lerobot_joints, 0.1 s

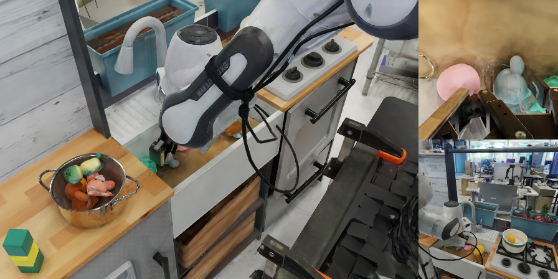R joints -14 90 11 -61 -12 162 -13, 712 -50 75, 22 7 -97, -15 99 4, 49. Camera 240 422 823, 41 -55 -72, -80 -60 0
{"j1.pos": -14.4, "j2.pos": 89.7, "j3.pos": 10.9, "j4.pos": -61.4, "j5.pos": -11.6, "j6.pos": 162.3, "j7.pos": -13.0, "grip.pos": 55}

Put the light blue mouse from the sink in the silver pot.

{"j1.pos": -14.1, "j2.pos": 88.2, "j3.pos": 10.2, "j4.pos": -63.1, "j5.pos": -11.6, "j6.pos": 162.8, "j7.pos": -11.8, "grip.pos": 54}
